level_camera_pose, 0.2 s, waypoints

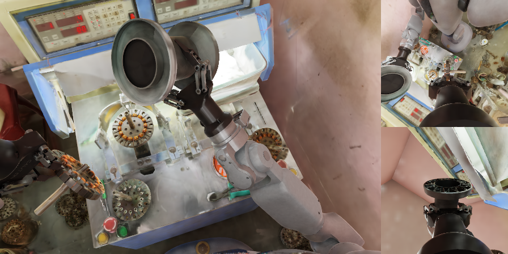R -58 425 359, -64 -49 59, -66 75 -8, 93. L -220 438 129, 7 98 19, -69 19 -70, 13. Camera 832, 0 90 43, 100 0 0
R486606340436451559434575492093 L445609282507598519431519430013

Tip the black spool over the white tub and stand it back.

R487606336434448554439579501051 L445609282507598519431519430000
